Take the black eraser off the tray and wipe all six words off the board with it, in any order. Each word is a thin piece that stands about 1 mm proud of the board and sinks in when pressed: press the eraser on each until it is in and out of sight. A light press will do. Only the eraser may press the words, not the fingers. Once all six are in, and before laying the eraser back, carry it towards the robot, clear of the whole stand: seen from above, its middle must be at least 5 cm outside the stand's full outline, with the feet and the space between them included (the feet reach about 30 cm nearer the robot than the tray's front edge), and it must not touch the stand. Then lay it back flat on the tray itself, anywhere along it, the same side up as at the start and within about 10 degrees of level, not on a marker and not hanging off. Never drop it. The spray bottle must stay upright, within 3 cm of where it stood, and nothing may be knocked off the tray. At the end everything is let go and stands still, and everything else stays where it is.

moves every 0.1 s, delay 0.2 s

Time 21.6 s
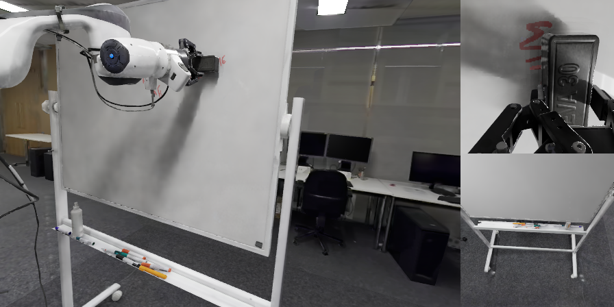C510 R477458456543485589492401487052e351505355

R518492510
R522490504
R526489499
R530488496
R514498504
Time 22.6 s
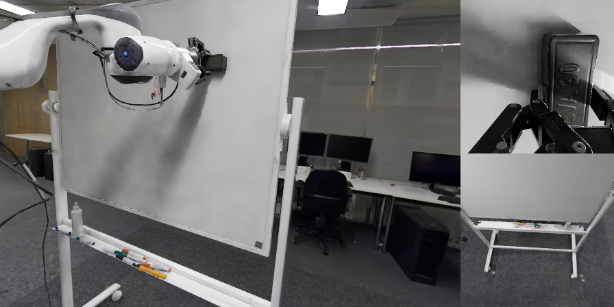C510 R482456458543485589493401487052e354505358

R466521517
R470519507
R465519504501500506490
R460518502504501511490
R461515501505502513490
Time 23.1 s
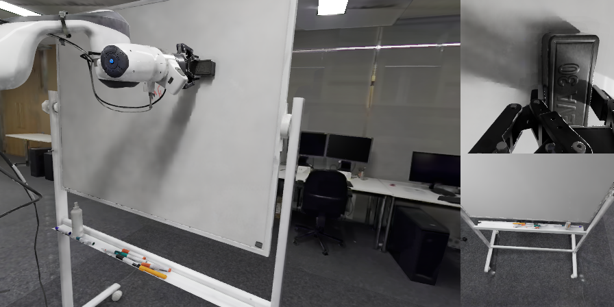C510 R471461462542485590494401486052e348505354

R458514504507502517490
R457514508508502519490
R465513508507502517490
R465514512508502518490
R466514514509502520490
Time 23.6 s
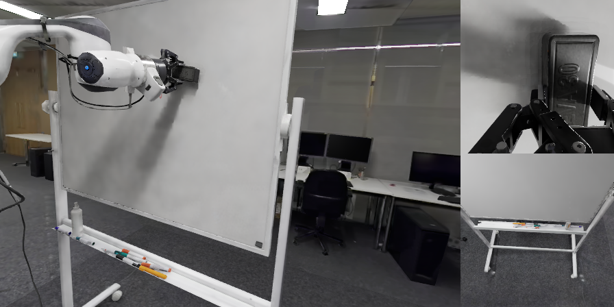C510 R455465465545486588510403479052e340507349

R472512512508502518490
R469512514508502518490
R468512515509502519490
R472510513508502517490
R469510515508502518490
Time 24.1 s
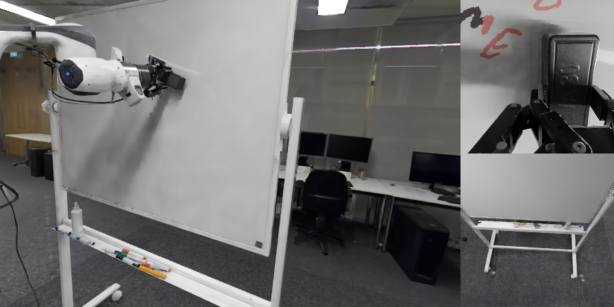C510 R443469471548487587529409470052e336508346

R468510516509502520490
R473509514508502518490
R470510516509502518490
R468510516509502519490
R474507514508502517490
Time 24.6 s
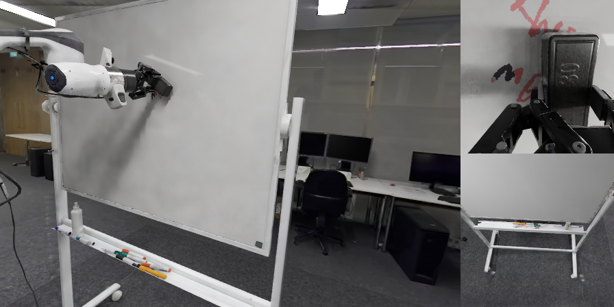C510 R431473477550489586544418464052e334508346

R487500513506502512490
R500496513505502508490
R509494512504503506490e500497521
R513494514503503505490
R514494515503502504490
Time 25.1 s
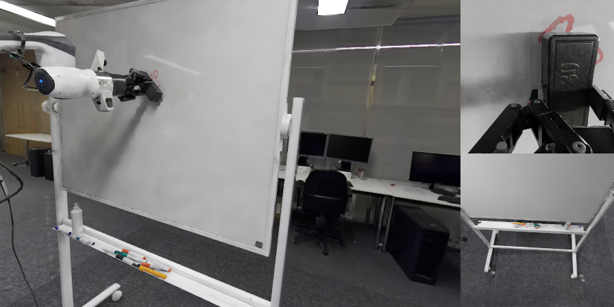C510 R422476482551491586555427460052e333509347

R513494516503502503490
R515499511503501503490
R517505506503501502490e493501518
R518511502
R520516501
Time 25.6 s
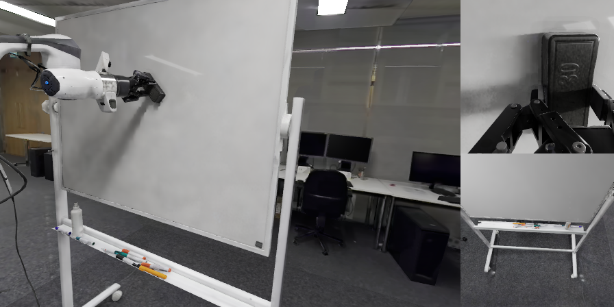C510 R424477484553491585556429458052e331509352

R514509504
R507501507
R496487513
R488475517
R481465521
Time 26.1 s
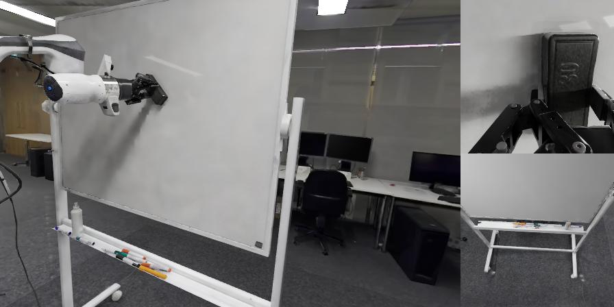C510 R427479483553490584555429456052e329509353

R481460523501500503490
R487468513502501504490e560489504
R493476505501501503490e543493505
R497490489
R498500475
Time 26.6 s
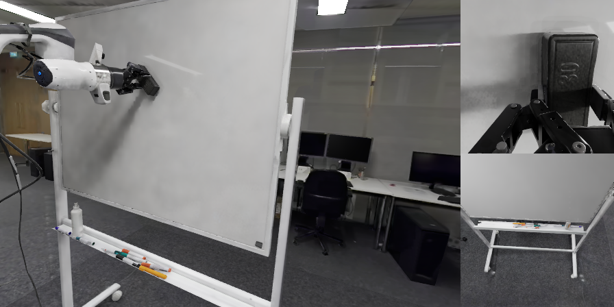C510 R417469486551491585557429458052e342507348

R498507465
R498509468
R501514469
R504517474
R506518478
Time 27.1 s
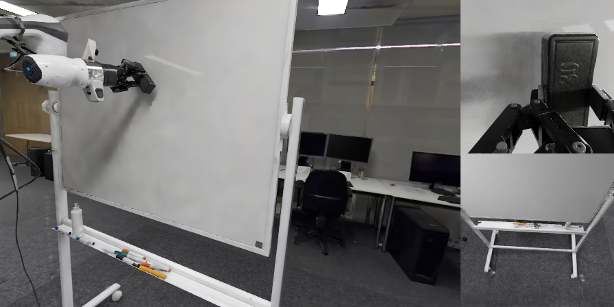C510 R416469478553491585556429457052e343508342

R504517482
R502514486
R500510489
R500508491
R500507492502500502490
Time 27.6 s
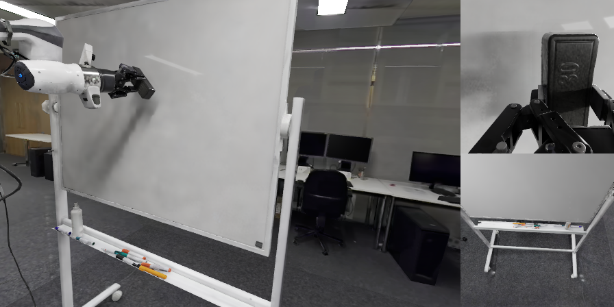C510 R418475471553492584555428458052e338510336

R501506493502500502490
R501506493502500502490
R501504495503500503490
R500502497503500503490
R499500499502500502490
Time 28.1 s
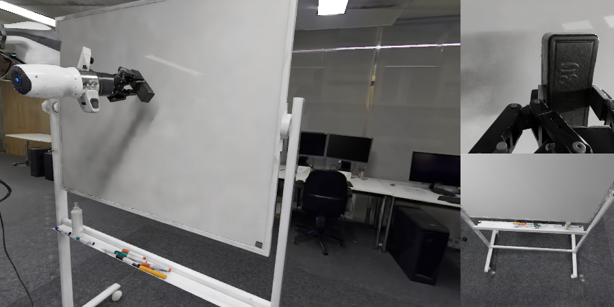C510 R418478468553492584555428458052e335511334

hold
R499498501502500502490
hold
hold
hold
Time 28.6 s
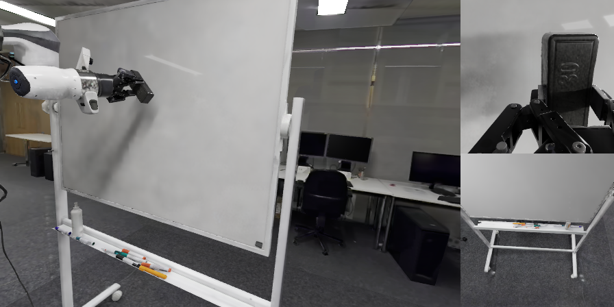C510 R418478468553491584556429457052e333512333

hold
hold
hold
R503499499e500500500
R509498496498501496490e499500500
R517498491496503493490e496501501
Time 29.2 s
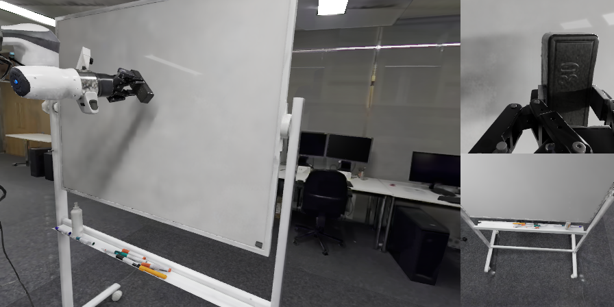C510 R418478468553491584556430457052e331512334

R527498485494504489490e492502503
R536499479492505486490e489502504
R544501473488506483490e486503505
R549505467484507479490e484504506
R552512461480507478490e482505507
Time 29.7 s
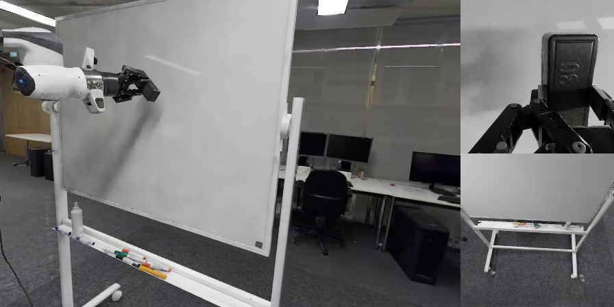C510 R428477463556490582544420460052e328513336

R553520456476507478490e479506509
R554529450471507479490e477506512
R552540443467507481490e476507514
R550552436463507484490e475508517
R546563429461507488490e475508519
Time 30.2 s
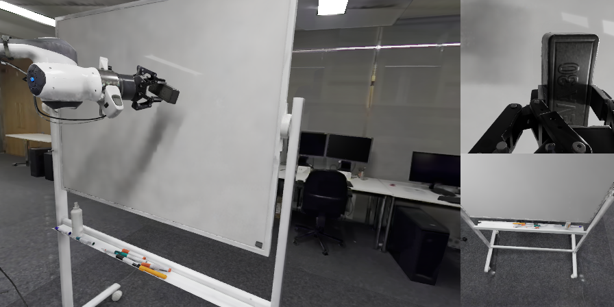C510 R450485448562500578519403485052e321514341

R541574421459506493490e476509522
R534582412458506497490e477509524
R526589404459506502490e479509526
R516592398460505506490e480509528
R504593395462505510490e483509529
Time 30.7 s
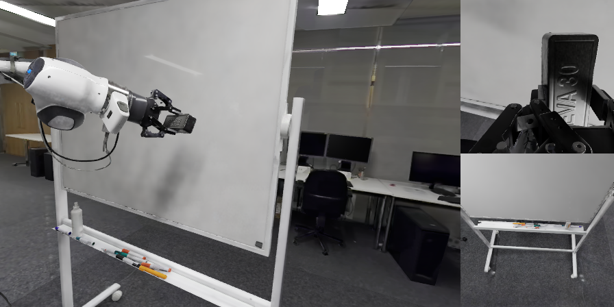C510 R467515417570536562516408535052e313516351

R492591393465505514490e485509529
R481586395468504516490e487509529
R471579400472504517490e489509528
R465570408476503517490e491508526
R461560419479502516490e493507523
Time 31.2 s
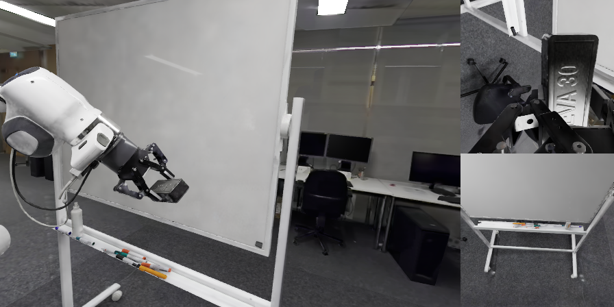C510 R465554375561574530542439567052e308519363

R461549432483501515490e495507520
R465537445487500512490e496506516
R472525460490498509490e497504511
R483512475493497505490e497503506
R493502488496495501490e498502501
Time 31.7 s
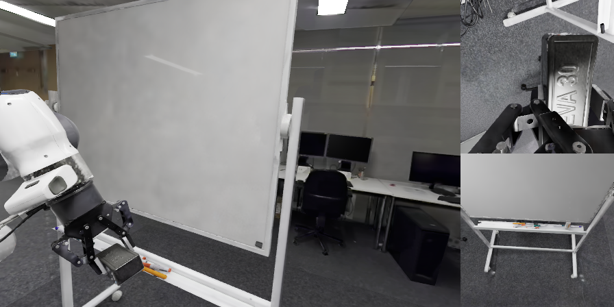C510 R450576348542591508560466573052e307521372

R500495496498494498490
R503492500499494497490
R504491501499493497490
R504491501499493497490
R504491501499494497490
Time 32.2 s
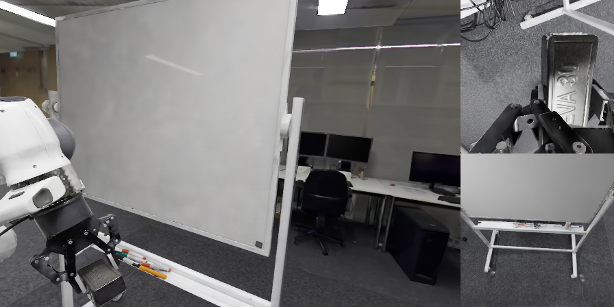C510 R447579345538592505562470572052e307522374

R504492501499495497490
R505493502500496497490
R505494503500497498490
R505496503
R505498503
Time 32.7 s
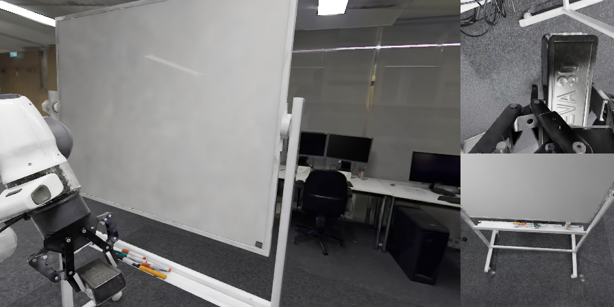C510 R447577344540592506558470576052e306522374

R504500501
R503501500
R503501500
R503501500
R502501500
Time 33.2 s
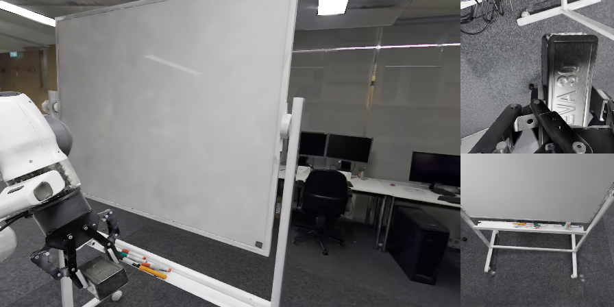C510 R448576345541591506557470577052e306522373

hold
hold
hold
hold
hold
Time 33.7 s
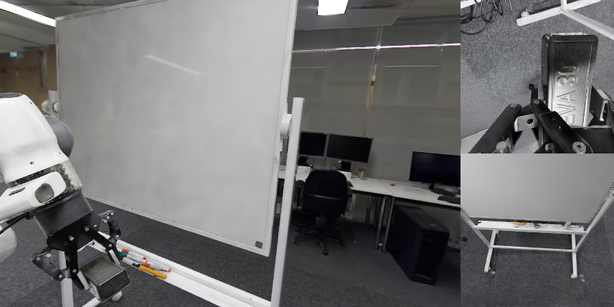C510 R448577345541591506557469576052e307521372

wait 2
R502501502e502498499
R509504507500499501490e508493494
R520509516501498502490e519485488
R534517527501498504490e534475481
R546526539502497506490e550467476
R556536552502497507490e567463475
R562546566502496508490e582462477
R563556580502495509490e595466482
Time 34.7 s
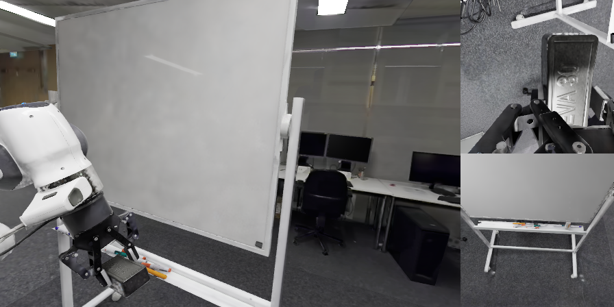C510 R458582355538592510553469579052e318515367

R560567594502494510490e605472491
R553576605502494510490e612482501
R537557576501497508490e584490505
R529562581501497508490e583499513
R520568588501496507490e582507521
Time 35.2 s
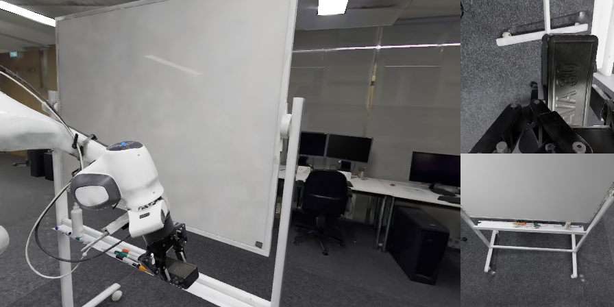C510 R477606388527595515548473583052e348506363

R510580603501495508490e585514530
R504562580501497506490e564513524
R497566579501497506490e562519529
R491566575501497506490e556523533
R483568577501497506490e552527537
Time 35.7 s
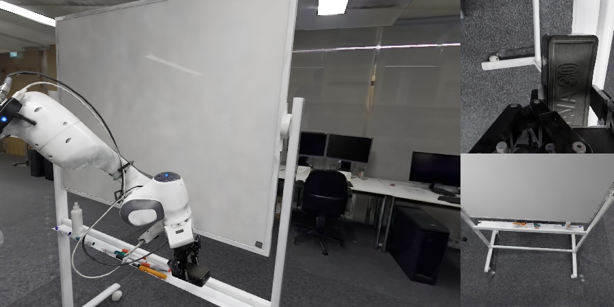C510 R479631420517597518544476586052e375509371

R478566573501498505490e546529537
R480556558501499504490e537526532
R487538539501500503490e525519522
R495518521e513511511
R501504510
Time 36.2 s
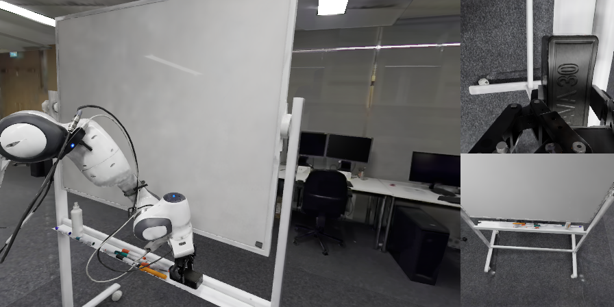C510 R470655444510598520541478589052e390517382

R502496505
R501494503
R499494502
R498495502
R497496501
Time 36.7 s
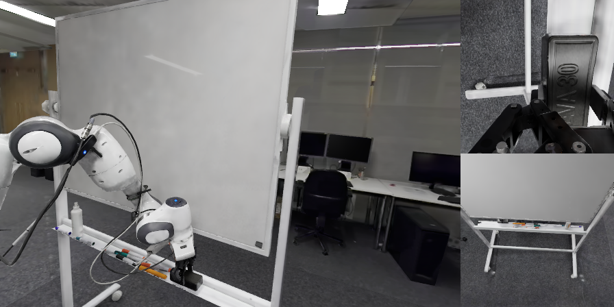C510 R471657446510598520541478589052e393520384

R497496501
R497496500
R498496499
R498497498
R498498498
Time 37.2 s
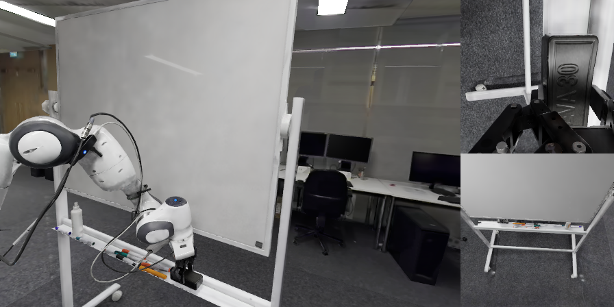C510 R471656447510597520542477588052e393519384

R497500497
R497501497
R497501497
R497501498
R498500499
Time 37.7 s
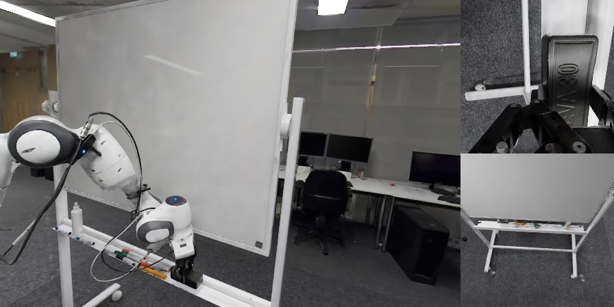C510 R471656447510597521542477588052e393519384

hold
hold
hold
R502503503
R504507507
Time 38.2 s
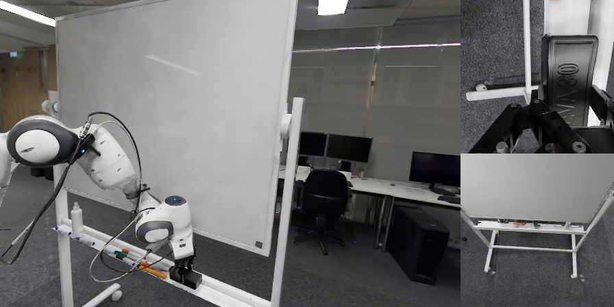C510 R470656446510597520542478588052e393519384

R506510510499500501490
R507513513
R509517516
R511520517498500501490
R511521514
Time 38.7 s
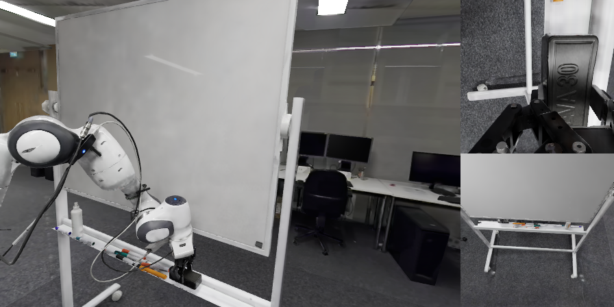C510 R470657448509598519542479588052e393520384

R511521511
R511520509
R511519507498501500490
R511518506
R510518506498500500490
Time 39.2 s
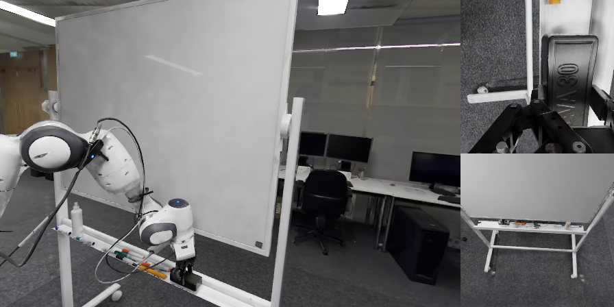C510 R470662450507598518542481589052e396522387

R510516506
R510513505
R510510505
R509510505
R509509505
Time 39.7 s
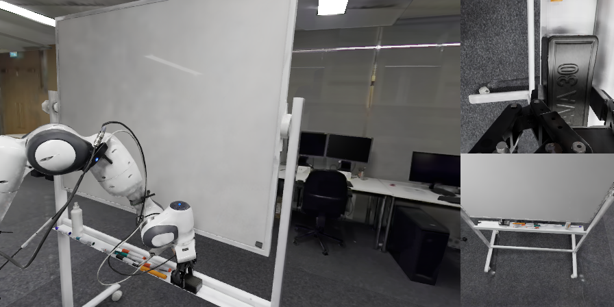C510 R470664450507598517542482589052e398524388

R509508505
R508507504
R505506503
R503503502
R501502501
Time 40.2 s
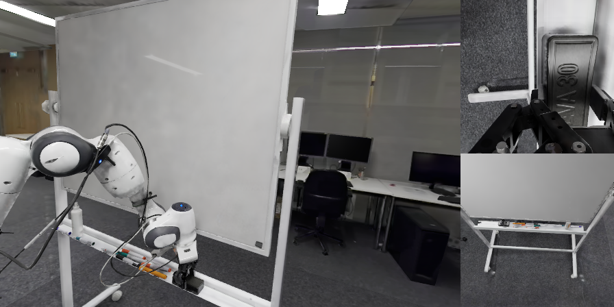C510 R472666451507598516542482589052e399526390

R499502500
R499502499
R499502499
R499502499
R499502499
R499502499
R499501499500500500515
R499501499500500500515
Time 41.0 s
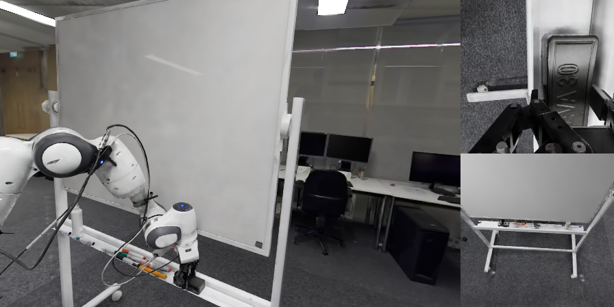C510 R473666452508598516542482589052e399526390

R499500499500500500515
R499498499500500500508
R500486499502500499500
R500478499503500498500
R498462495506500496500
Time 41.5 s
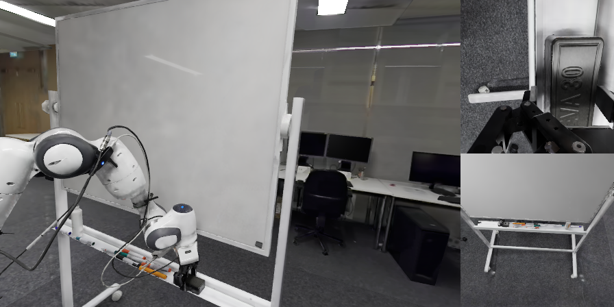C510 R473667451507599516542483589066e398525389

R495447490509500495500
R488434480509500495500
R481428469507499496500
R481443472504498496500
R481461479502497498500
R482478487501497499500
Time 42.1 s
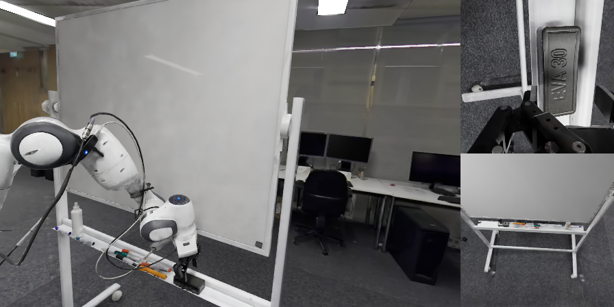C510 R473650447511597523544474586066e393519383

R486488493501497499500
R489491495502497499500
R492491496502498499500
R495490496
R497491497
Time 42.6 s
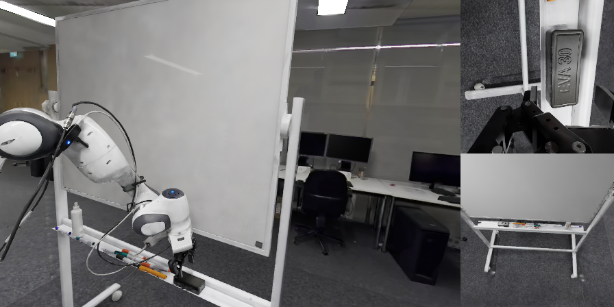C510 R470647444511597524543474587066e387515379

R498494499
R499498500
hold
R502502501
R503502501
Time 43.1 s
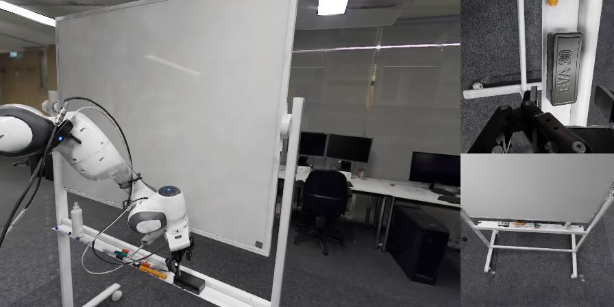C510 R468644443512596525542473587066e384513378

R503502501
R502502502
R502502502
R502502502
R501503502
R501502502
R501502502
R501501502
R501500502
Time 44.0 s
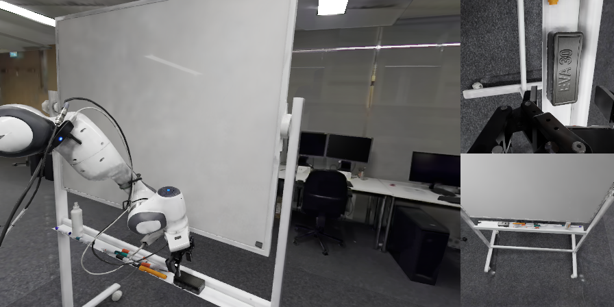C510 R469645443512596525542473587066e384513378

R502499502
R502499502
R501499501
hold
hold
hold
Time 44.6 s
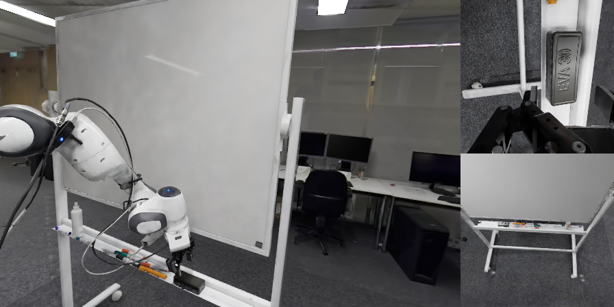C510 R469645444512596525542472587066e385513378

hold
hold
hold
hold
hold
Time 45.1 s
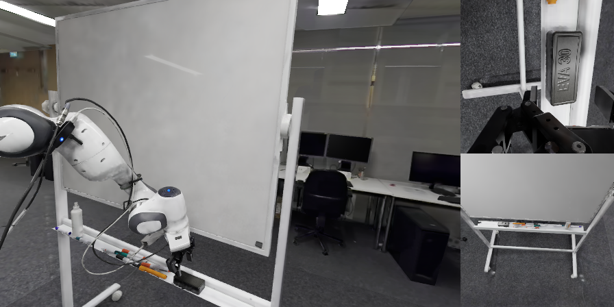C510 R469645444512596525542472587066e385513378

hold
hold
hold
hold
hold
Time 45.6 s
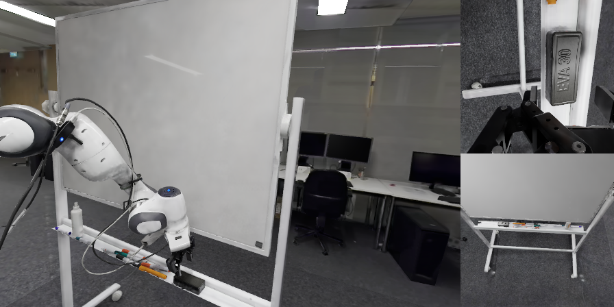C510 R469645444512596525542472587066e385513378

done
